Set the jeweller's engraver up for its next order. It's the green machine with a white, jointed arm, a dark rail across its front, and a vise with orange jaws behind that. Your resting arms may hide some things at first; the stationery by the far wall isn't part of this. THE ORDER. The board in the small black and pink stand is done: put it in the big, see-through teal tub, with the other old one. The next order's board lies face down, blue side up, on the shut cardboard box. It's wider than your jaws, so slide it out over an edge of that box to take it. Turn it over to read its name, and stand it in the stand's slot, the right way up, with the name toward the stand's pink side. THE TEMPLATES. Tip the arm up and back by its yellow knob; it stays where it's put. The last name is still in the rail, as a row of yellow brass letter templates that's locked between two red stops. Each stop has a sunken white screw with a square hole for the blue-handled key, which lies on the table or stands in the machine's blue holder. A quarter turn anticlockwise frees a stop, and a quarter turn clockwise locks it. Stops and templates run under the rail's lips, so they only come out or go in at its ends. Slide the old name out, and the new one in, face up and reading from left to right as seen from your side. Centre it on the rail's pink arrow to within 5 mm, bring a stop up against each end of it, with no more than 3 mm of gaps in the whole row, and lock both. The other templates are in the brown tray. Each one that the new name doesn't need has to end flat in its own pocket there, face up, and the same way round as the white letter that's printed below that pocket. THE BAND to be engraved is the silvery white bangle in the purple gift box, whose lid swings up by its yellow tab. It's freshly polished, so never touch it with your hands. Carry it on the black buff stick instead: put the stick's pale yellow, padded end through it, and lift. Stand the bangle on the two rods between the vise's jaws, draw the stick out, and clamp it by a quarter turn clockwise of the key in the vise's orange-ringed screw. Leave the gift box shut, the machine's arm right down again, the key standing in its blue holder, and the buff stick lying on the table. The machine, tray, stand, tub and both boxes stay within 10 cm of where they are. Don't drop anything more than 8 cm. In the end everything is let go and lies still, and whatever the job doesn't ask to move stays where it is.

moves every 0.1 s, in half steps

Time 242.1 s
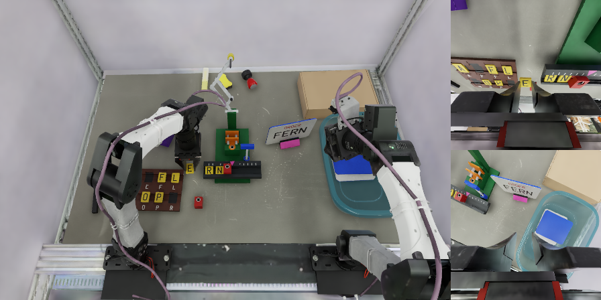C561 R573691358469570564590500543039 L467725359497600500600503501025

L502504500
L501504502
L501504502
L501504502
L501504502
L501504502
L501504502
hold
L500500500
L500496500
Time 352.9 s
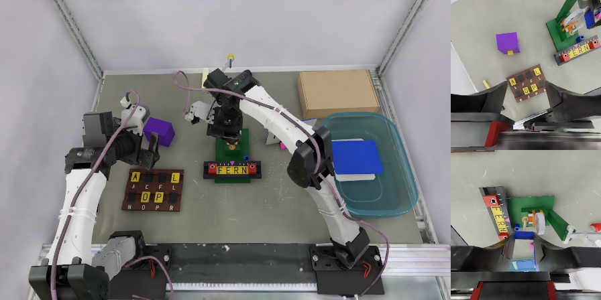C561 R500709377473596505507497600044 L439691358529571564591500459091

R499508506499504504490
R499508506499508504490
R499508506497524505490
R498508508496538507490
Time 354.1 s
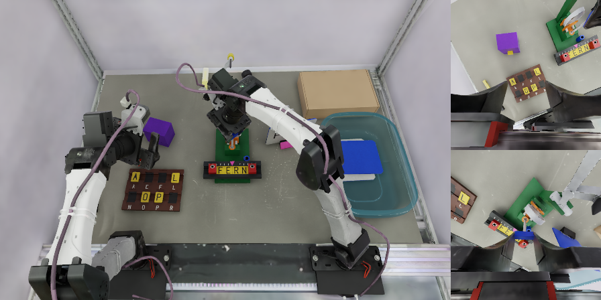C561 R501709379476594523575503566044 L439691358529571564591500459091

R504508509492612506490
R504508507492612506490
R504508507492608506490
R502508507493604504490
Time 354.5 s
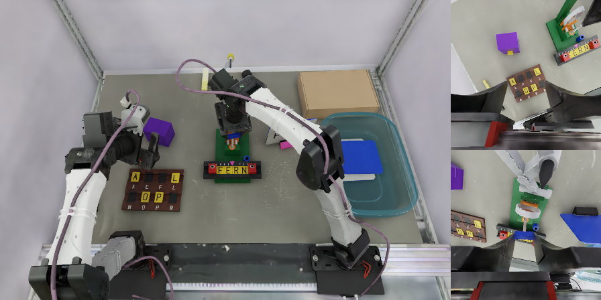C561 R503709380488595530598508516044 L439691358529571564591500459091

R502508507493588504490
R500508506495574503490
R499508504496550501490
R497508505498534500490
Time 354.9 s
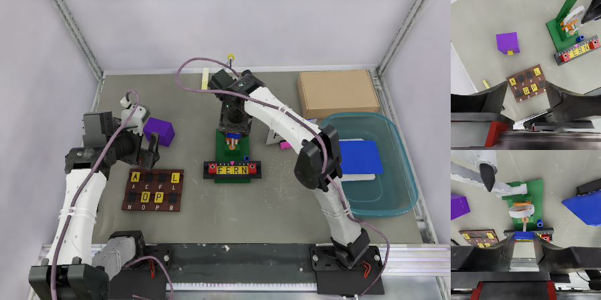C561 R503709380495595530598510484044 L439691358529571564591500459091

R497508505498520500490
R497508505500514500490
R495508505500512498490
R495508505500510498490
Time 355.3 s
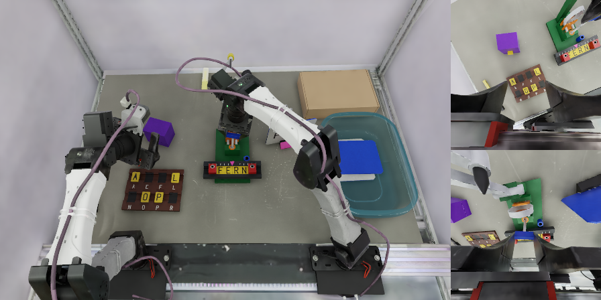C561 R503709380497596529598510480044 L439691358529571564591500459091

R495508505500510500490
R495508503500506500490
R495508503
R495508503
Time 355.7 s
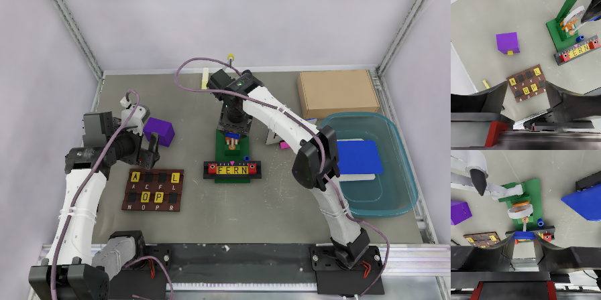C561 R503709380498595530597509477043 L439691358529571564591500459091

R495506503
R495506503
R497506503
R497506503
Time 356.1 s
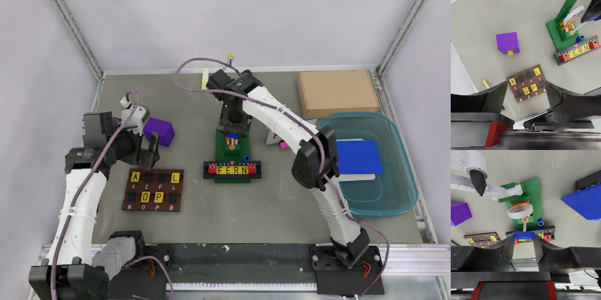C561 R503709381498595530597509477043 L439691358529571564591500459091

R498506501
R498506500
R498506501
R498506501
R498506500
R498506500
R500506502
R498506500500494500490
R498506500500482500490
R496506499502472499490
R496504499502462499490
R496500499502456499490
R496486499502462499490
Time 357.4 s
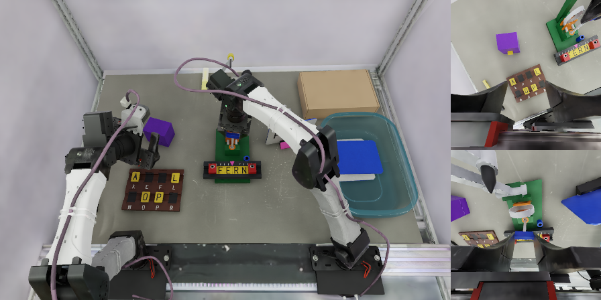C561 R503709380496595530599508485043 L439691358529571564591500459091

R498474500502470499490
R498464500502476500490
R500456500502480500490
R500454498502482500490
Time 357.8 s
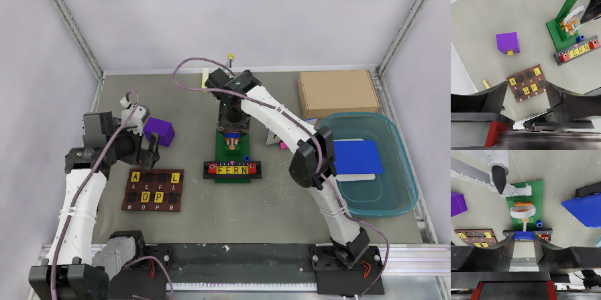C561 R503709381497596528599506490043 L439691358529571564591500459091

R500454498503484503490
R503454497505484503490
R503454497507484506490
R501452494507484506490
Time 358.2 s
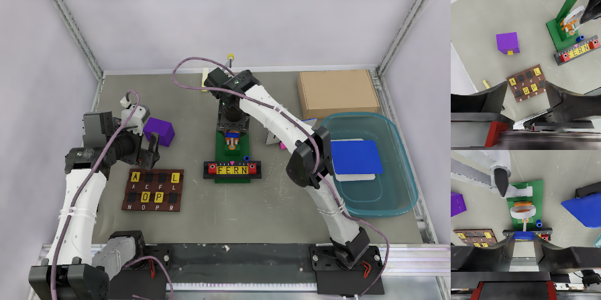C561 R502709381497596527599506490043 L439691358529571564591500459091

R502450490507484506490
R503442478507484506490
R502434468507486506490
R500426452507482506490
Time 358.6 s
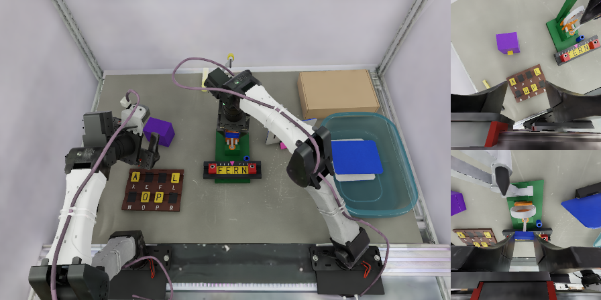C561 R502709380497596528599506491043 L439691358529571564591500459091

R499418440507478506490
R491418438509458506490
R482418442508438508490
R472418439508418510490
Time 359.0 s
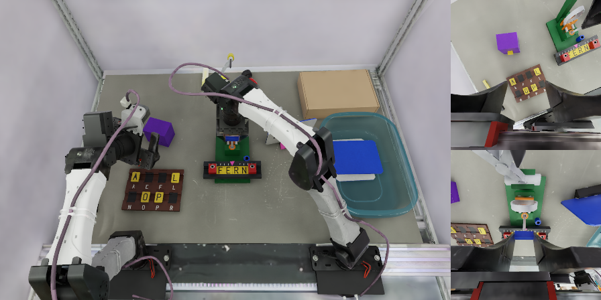C561 R502709377497596528600502502043 L439691358529571564591500459091

R464416437507404512490
R455416433506394516490
R446416427501386519490
R438416420498382522490
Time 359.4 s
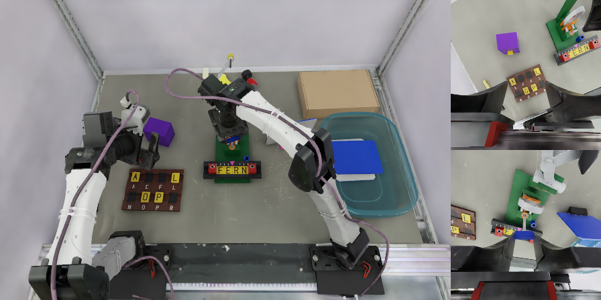C561 R502709376494596528592495538043 L439691358529571564591500459091

R429416412496380526490
R421416406493378527490
R412416399488376530490
R403420395483374533490
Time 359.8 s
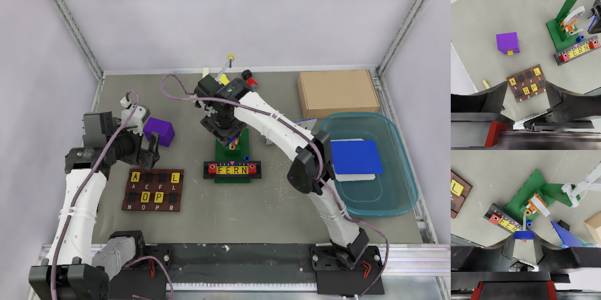C561 R497704370483596521567496574043 L439691358529571564591500459091

R402436397482376531490
R445460441498392516490
R477482476504410507490
R497494497508434502490
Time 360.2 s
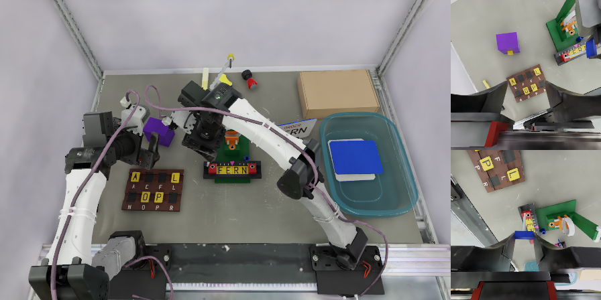C561 R485701358469595500525508596043 L439691358529571564591500459091

R499490504509452504490
R504488509511468507490
R501486513512478509490
R500484515512482509490
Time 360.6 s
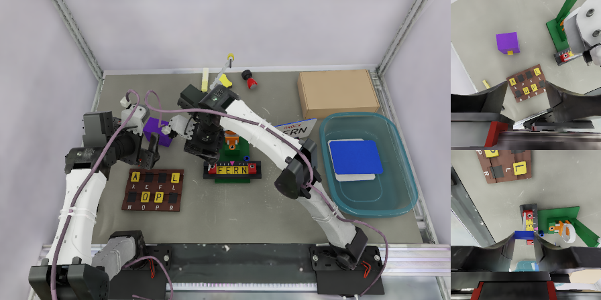C561 R486704356471595495514509599043 L439691358529571564591500459091

R496478517514486512490
R496478517512488511490
R496478517512488509490
R496476517512490509490
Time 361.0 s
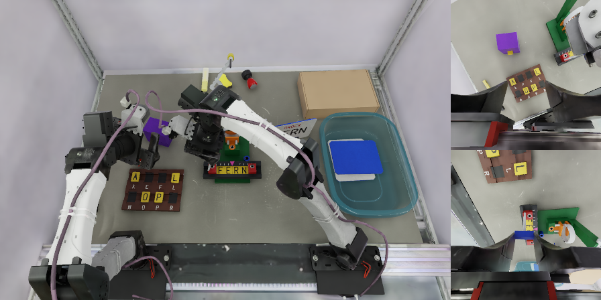C561 R486704356470595495513509599043 L439691358529571564591500459091

R496476517512490509490
R496476517512490509490
R496478517512490509490
R496478516510492509490
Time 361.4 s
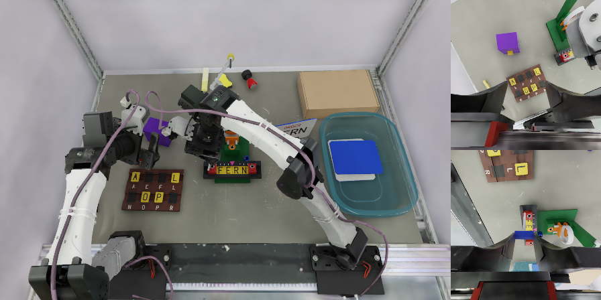C561 R486704357470595495509508599043 L439691358529571564591500459091

R497478514510496509490
R498478510507498506490
R503480505505502503490
R504478501
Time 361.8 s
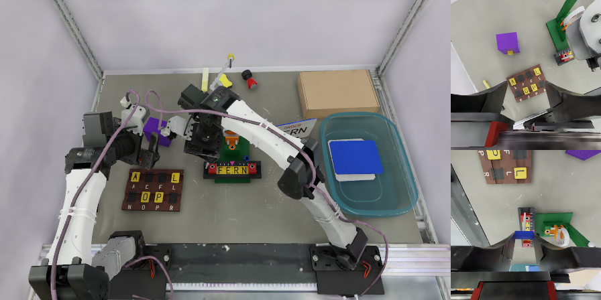C561 R485703358467594497506506600043 L439691358529571564591500459091

R504480501
R504484501
R504492501
R504500499
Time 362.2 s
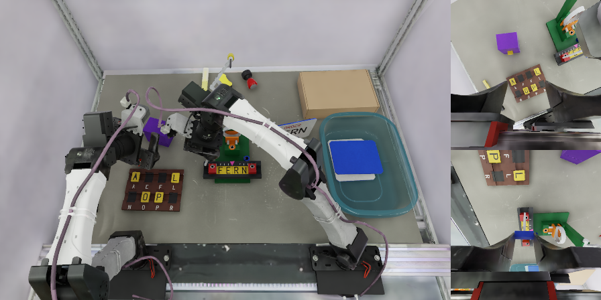C561 R485701358466594499506503600043 L439691358529571564591500459091

R505504497
R505504497
R505504497
R503504497
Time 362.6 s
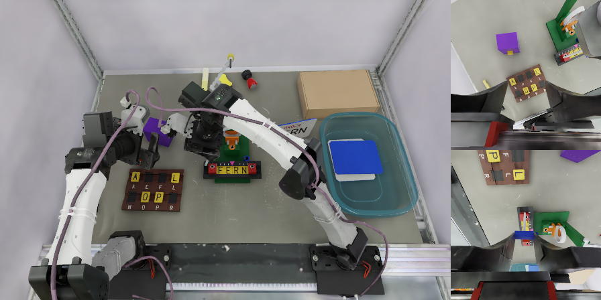C561 R485701358466594499507504600043 L439691358529571564591500459091

R503504497
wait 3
R504500501
R506500501
R523490508499506498490
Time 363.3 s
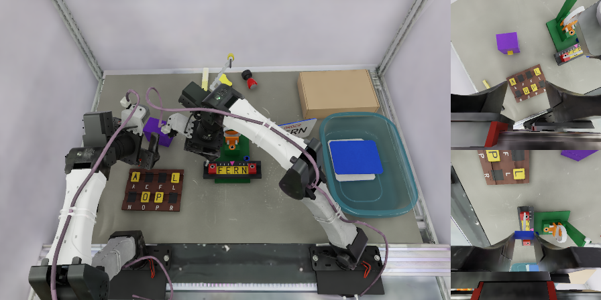C561 R485701358467594499508504600043 L439691358529571564591500459091

R539484516497510495490
R573480529494526490490
R601480540493540486490
R617486544491560479490
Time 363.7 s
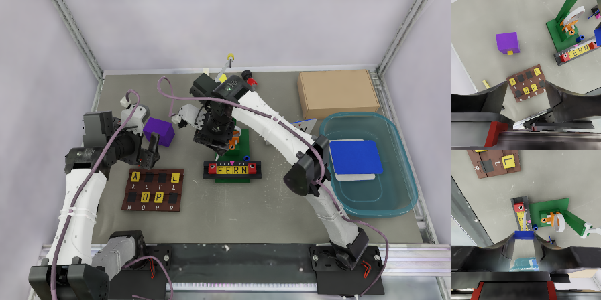C561 R495698363470595501521506598043 L439691358529571564591500459091

R624498541490574475490
R597514531489580470490
R576530519487582470490
R549536510488570472490
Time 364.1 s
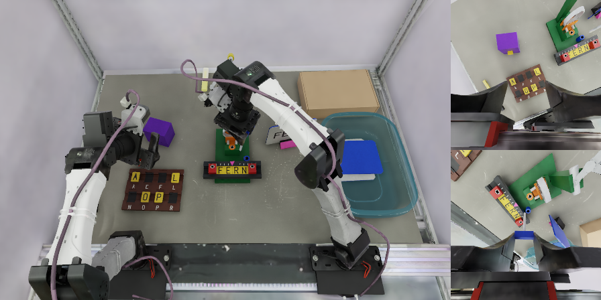C561 R511697370482598507557505582043 L439691358529571564591500459091

R529540507489558477490
R515548506492538483490
R505560505491524485490
R503568505493512488490
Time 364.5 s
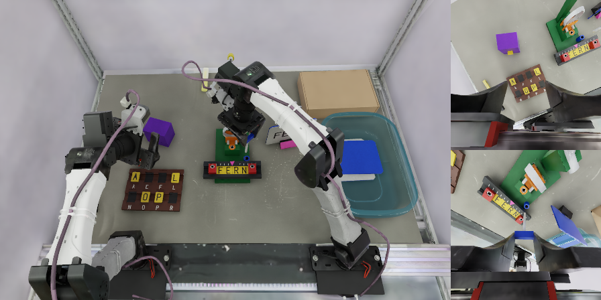C561 R514699369489599506571503570043 L439691358529571564591500459091

R498564510496506493490
R495556513
R492542516
R492530516
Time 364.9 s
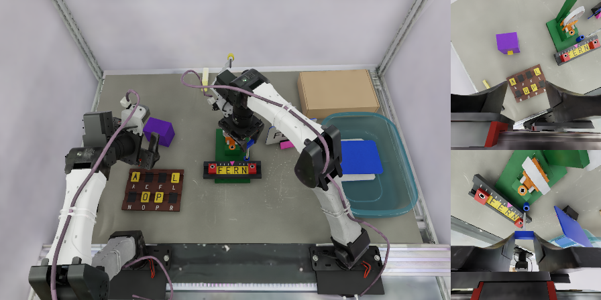C561 R514707369492600503572503569043 L439691358529571564591500459091

R494520515
R495514511
R498508510
R498508508
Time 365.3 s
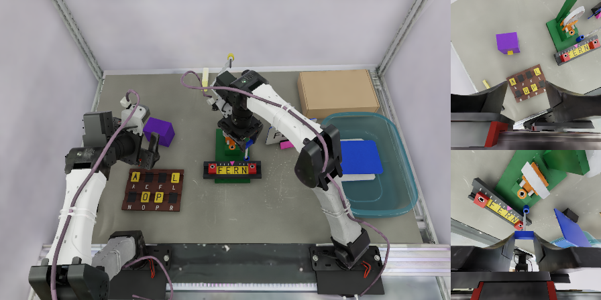C561 R513708370492600504572503569043 L439691358529571564591500459091

R500506506
R500506506
R501504504
R501504504
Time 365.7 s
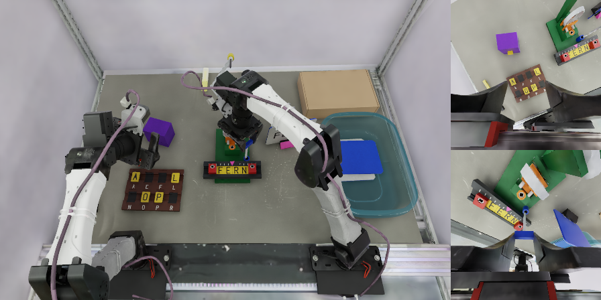C561 R513709370492600505572503569043 L439691358529571564591500459091

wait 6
R500502500
R500504500499500498490
R500508500
R500510500
R499514498497500497490
R499518498495500497490
R499522498495500497490
R499526498493500494490
R499530498491500494490
R499532498491500494490
R499532498491500494490
R499532498491500494490
R499532498491500494490
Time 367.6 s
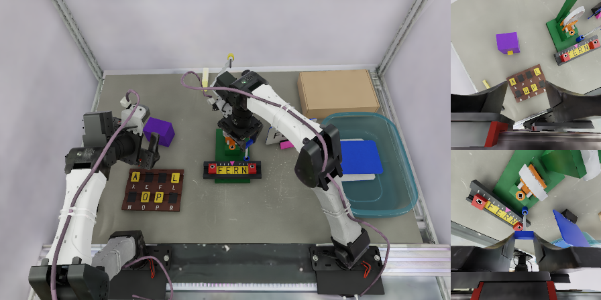C561 R513709371492600505573502569043 L439691358529571564591500459091

R499532498491500494490
R499530498493500494490
R499518498495500497490
hold
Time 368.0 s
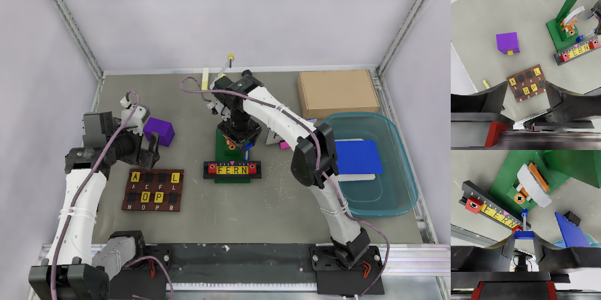C561 R513714371495600502573502569043 L439691358529571564591500459091

R498494500
R499494498
R500496498
hold
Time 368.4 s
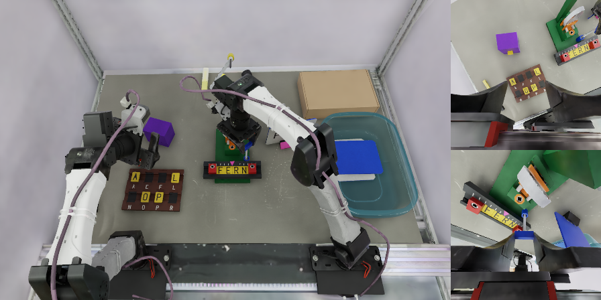C561 R513713371495600503573502569043 L439691358529571564591500459091

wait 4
R500502500
R500504500
R500512500
R500518500
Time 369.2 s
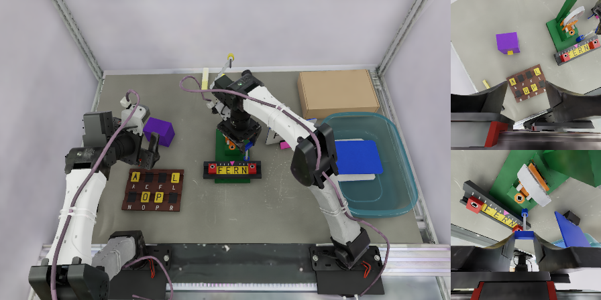C561 R513714371495600502573502569043 L439691358529571564591500459091

R500520498
R500516498
R500508500
R500504498
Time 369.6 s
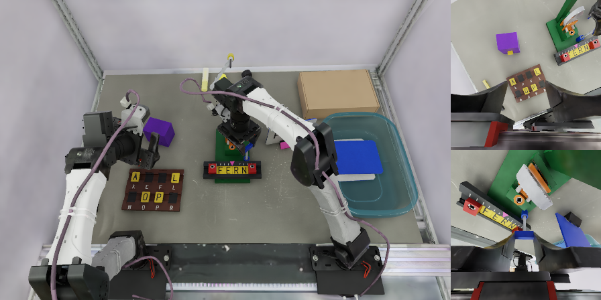C561 R513716371496600502573502569043 L439691358529571564591500459091

R500504498
R500504498
R500502498500500500530
R500502498500500500530
R500498498502500500526
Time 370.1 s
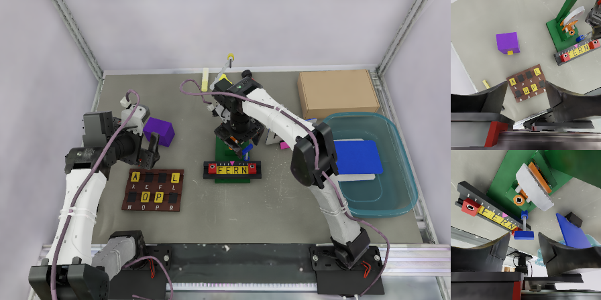C561 R513717370496600501573502569071 L439691358529571564591500459091

hold
R498494500
R497488505
R497486505
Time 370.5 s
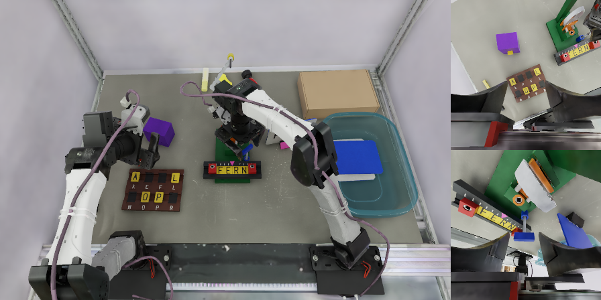C561 R514718370497600501573502569072 L439691358529571564591500459091

R499482504
R497480503
R500466502
R501452502
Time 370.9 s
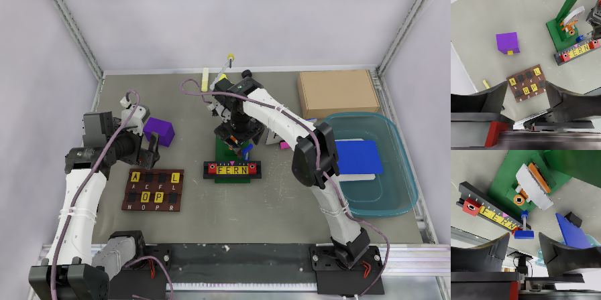C561 R513715371495600503573502569072 L439691358529571564591500459091

R501440502507500506500
R507444496510502509500
R511470488515502512500
R508482492524502520500
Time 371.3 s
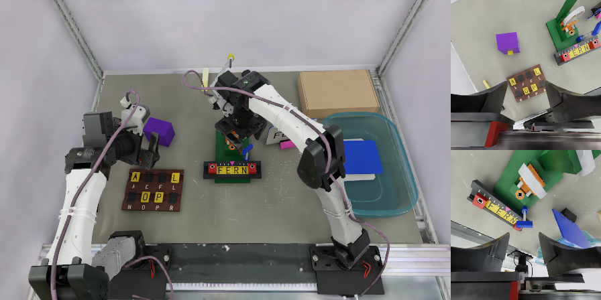C561 R514707369491599508573501568072 L439691358529571564591500459091

R497490505532502527500
R482498524537502532500
R473504532534502529500
R473512534529502524500
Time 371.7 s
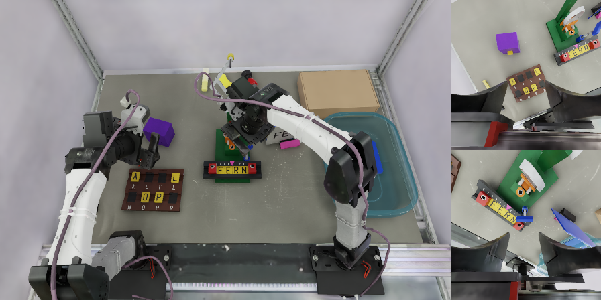C561 R516706367479595521573501568072 L439691358529571564591500459091

R475512533521502516500
R479510528515500512500
R482504522511500507500
R488504515507500506500
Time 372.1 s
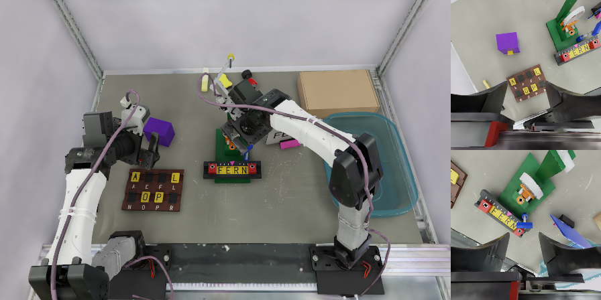C561 R514706370474593527574501568072 L439691358529571564591500459091

R491502512
R493504511
R496504507
R499506504
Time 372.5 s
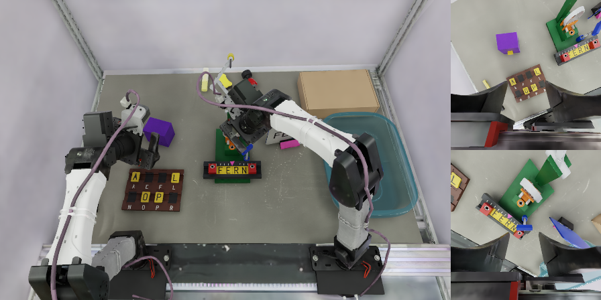C561 R513706371473592529574501568072 L439691358529571564591500459091

R500506502
hold
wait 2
R502506499
R502508499
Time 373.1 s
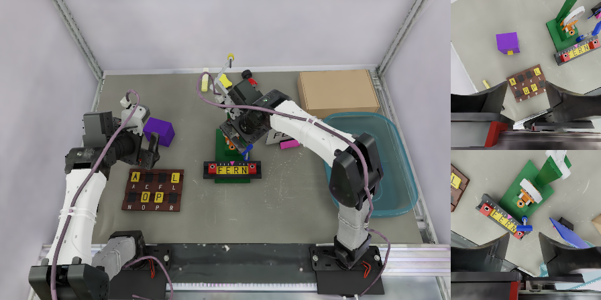C561 R513707371473592529574501568072 L439691358529571564591500459091

R500516498500500500500
R500524498502498500500
R500528500
R498526501
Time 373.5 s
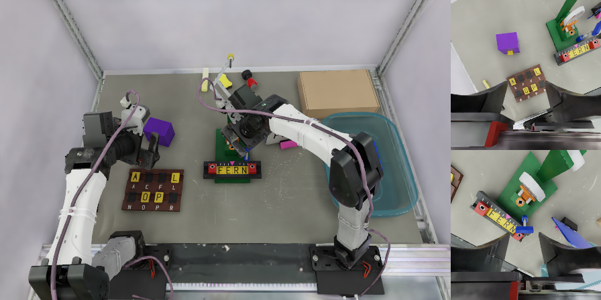C561 R514712370474592528574501568072 L439691358529571564591500459091

R495516505505498503500
R494514507505498505500
R494510507505498503500
R497506505
